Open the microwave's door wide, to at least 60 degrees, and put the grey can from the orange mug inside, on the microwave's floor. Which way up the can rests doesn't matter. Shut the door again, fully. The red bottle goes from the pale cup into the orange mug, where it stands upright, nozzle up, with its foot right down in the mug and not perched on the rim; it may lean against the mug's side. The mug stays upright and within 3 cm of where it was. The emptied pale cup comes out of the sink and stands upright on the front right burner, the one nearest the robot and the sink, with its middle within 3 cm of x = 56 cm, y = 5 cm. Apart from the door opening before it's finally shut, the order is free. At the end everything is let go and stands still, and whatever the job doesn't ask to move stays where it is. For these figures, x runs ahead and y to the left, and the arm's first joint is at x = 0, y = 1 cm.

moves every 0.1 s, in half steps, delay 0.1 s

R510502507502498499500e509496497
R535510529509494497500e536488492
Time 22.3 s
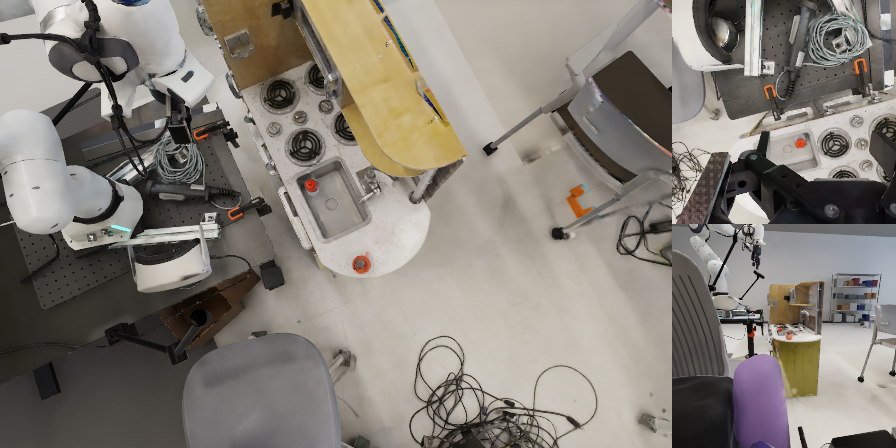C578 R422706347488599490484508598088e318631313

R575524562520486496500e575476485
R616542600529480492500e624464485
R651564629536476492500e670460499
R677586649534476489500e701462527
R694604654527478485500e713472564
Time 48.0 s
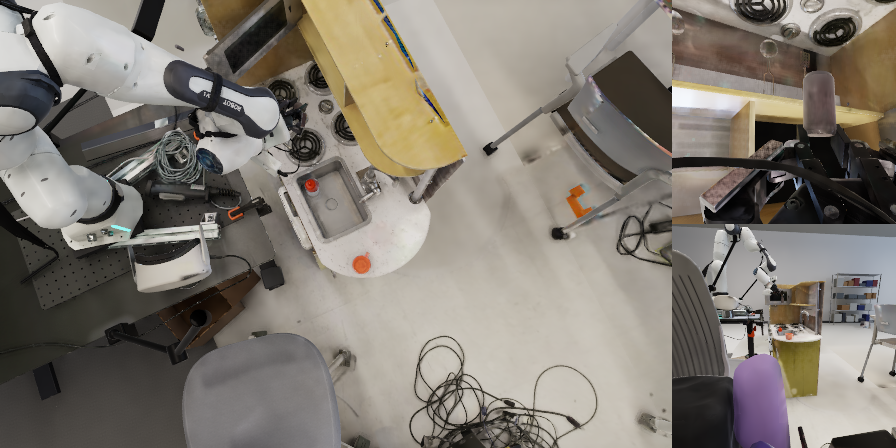C578 R475762390548558565420499560027e380633339

R607476672502502492490
R612504636501504496490
R616524608502506499490e564572599
R617532591502508499490e564578594
R618532586501508498490
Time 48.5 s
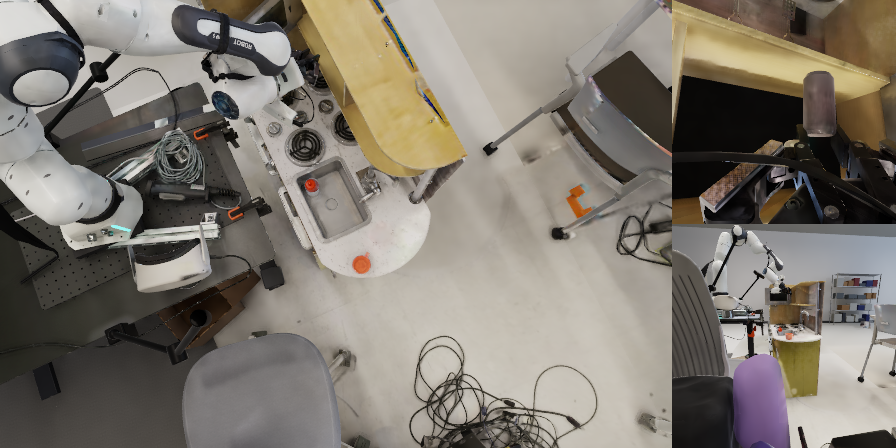C578 R484757418548556567418501558027e383638350

R609530576501508498490
R599530567500508500490
R576532546500508500490
R558536528500506500490
R544530513
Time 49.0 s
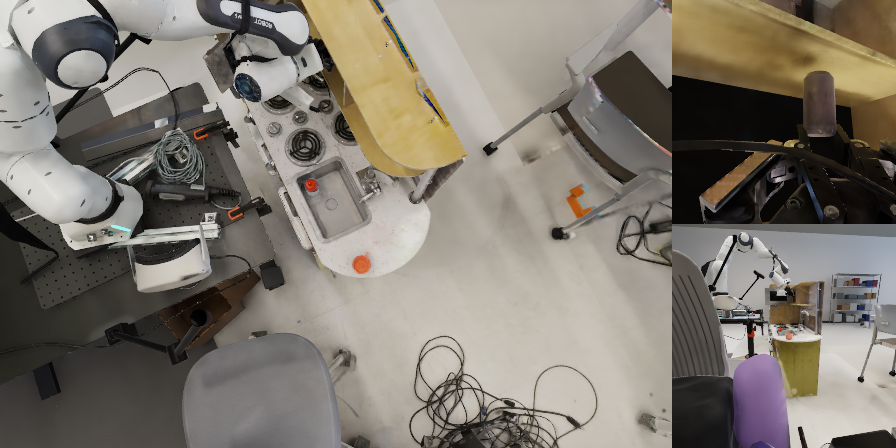C578 R494763429548557566419501559027e389647361

R538522505502506501490
R538510505502506501490
R539500508504506499490
R539498508504506499490
R539498508504506499490
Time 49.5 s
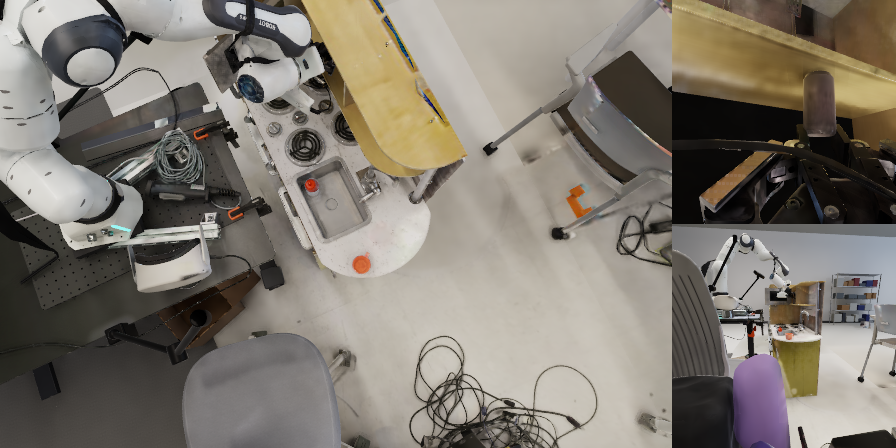C578 R494767429548559566419500559027e391649363

R539498508502506499490
R539498508502506499490
R538498507
R532498505
R522500504
R512498502
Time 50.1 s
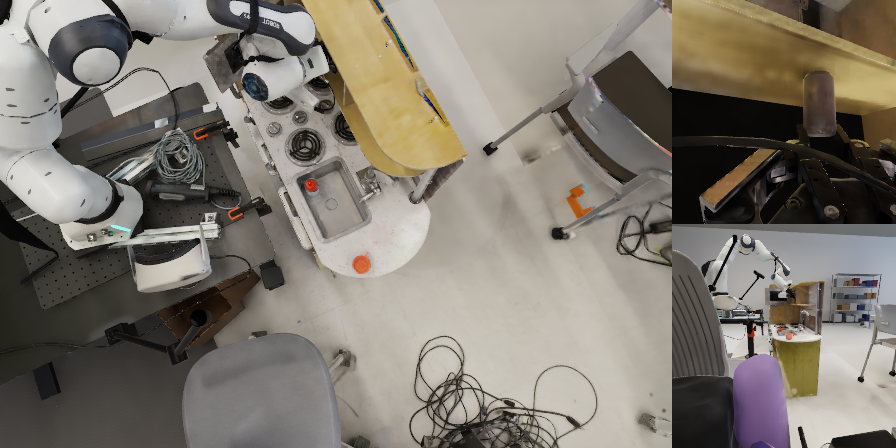C578 R498767430549558565420500561027e392651364

hold
R497498497
R495498496
R494498498
R494498498
R494498498
R494498498
R494498498
R494498498
R494498498
R494498498500500500529
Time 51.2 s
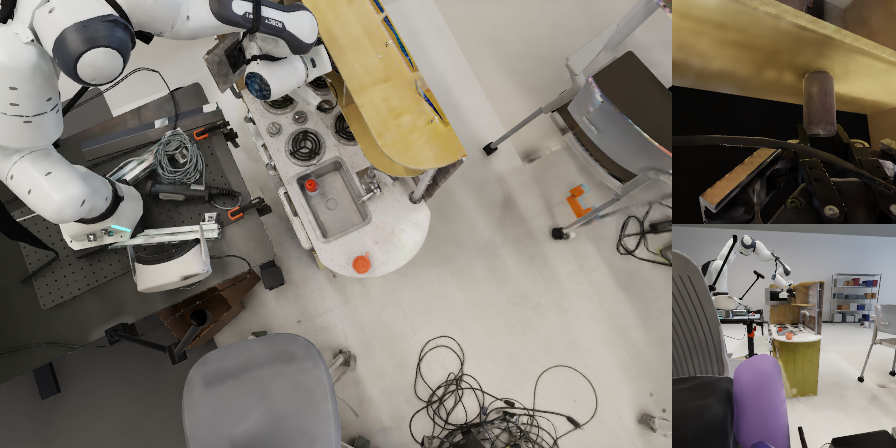C578 R499767431550558565421500561027e393652364

R494498498500498500529
R494498498500498500529
R496496499500498500521
R498494501501498498508
R499492502
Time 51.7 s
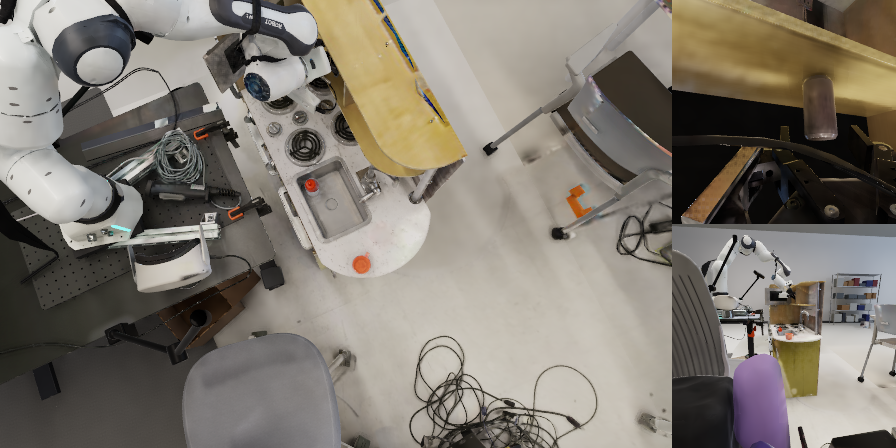C578 R499768430550558564421500561056e393652364

R499494502
R499496502
hold
hold
hold
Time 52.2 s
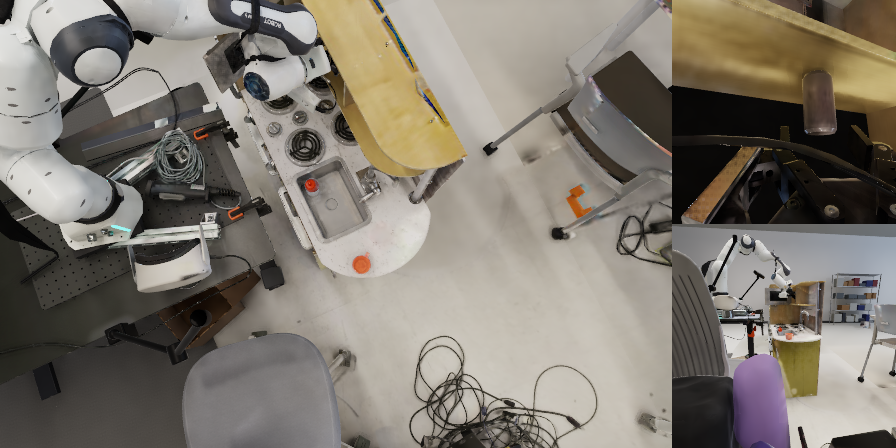C578 R499767430550558565421500561056e392651364

hold
R469502464499500502500
R439504425498500506500
R401502376496500507500
R378492344495498509500
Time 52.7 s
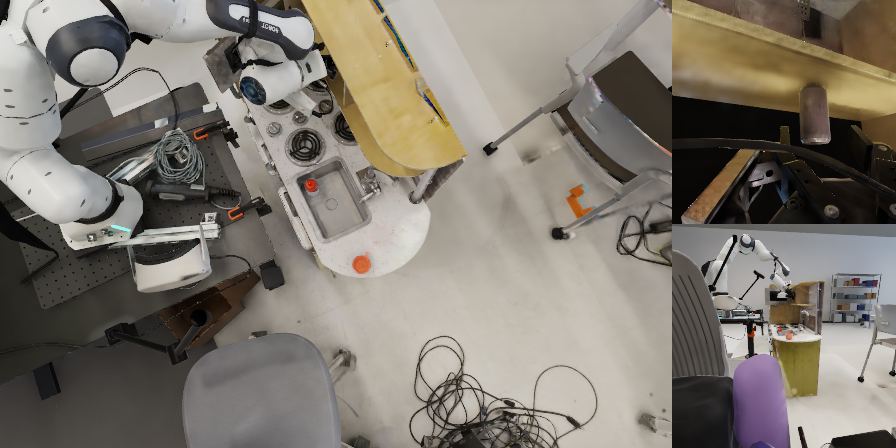C578 R495769425549560564420500561056e391649362

R374484337495496509500
R376480344493494508500
R409474385496492505500
R440470421498494501500
R483468468501496498500
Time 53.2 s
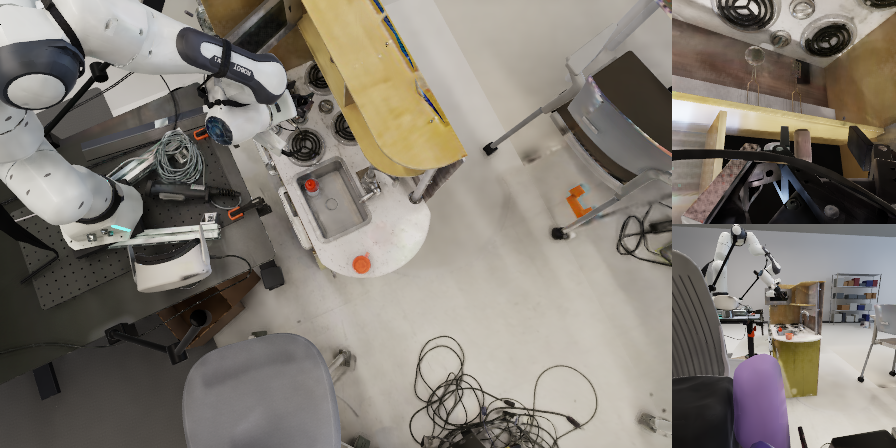C578 R475769398544566561419499559056e382637348

R511472499501496496500
R521480508
R521490508
R520494504
R518496503
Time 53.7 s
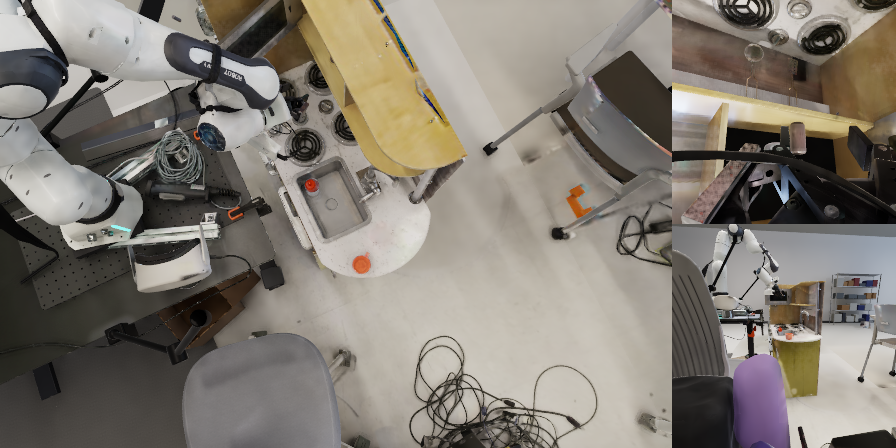C578 R473766396544564563418500558056e379634344

R518496503
R518496501
R518496501
R515500500
R509504497
R506508495
